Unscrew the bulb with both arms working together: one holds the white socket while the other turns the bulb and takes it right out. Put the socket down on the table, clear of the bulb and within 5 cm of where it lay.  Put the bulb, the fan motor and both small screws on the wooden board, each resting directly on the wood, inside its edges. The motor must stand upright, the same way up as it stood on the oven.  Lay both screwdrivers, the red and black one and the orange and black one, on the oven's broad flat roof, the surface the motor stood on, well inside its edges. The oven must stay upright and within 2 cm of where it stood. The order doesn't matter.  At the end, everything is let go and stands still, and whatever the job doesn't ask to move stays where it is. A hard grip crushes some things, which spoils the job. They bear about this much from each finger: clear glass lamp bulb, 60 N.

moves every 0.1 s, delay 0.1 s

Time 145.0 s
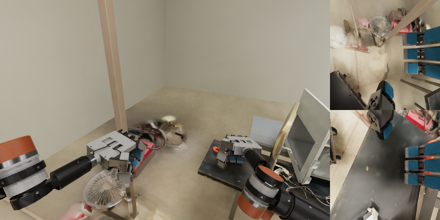C525 R568631386491599485434483427048e615616293 L467611355491599505504495600040e366583311 E500524

R499492499
R499492499
R500492499
R500495500
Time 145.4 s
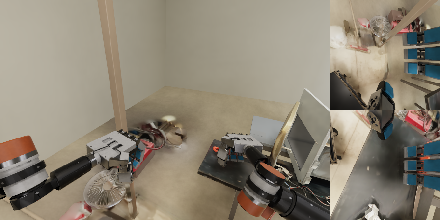C525 R568628385491598485434483427043e614615294 L467611355491599505504495600040e366583311 E500524

R500498500
hold
hold
R501496496501499500500
R502493492502498500500
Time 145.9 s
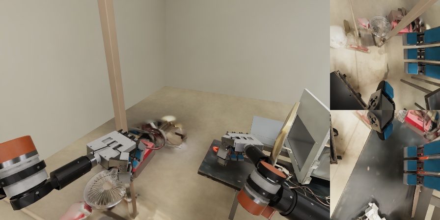C525 R568626385491599486435483426043e615615294 L467611355491599505504495600040e366583311 E500524

R504494490503496499500
R504494488504494499500
R505495488504494500500
R506496488505495500500
